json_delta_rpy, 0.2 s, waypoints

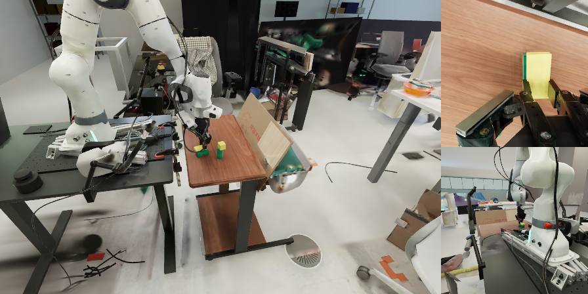R 488 -85 54, -1 -1 -100, -35 94 -1, 28. Camera 433 -955 668, 13 80 -58, 99 -15 1

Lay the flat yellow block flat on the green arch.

{"arm": {"position": {"x": 5.1, "y": -1.1, "z": -6.1}, "rotation": {"roll": 0.4, "pitch": -0.4, "yaw": 0.2}, "grip": 0.00}}
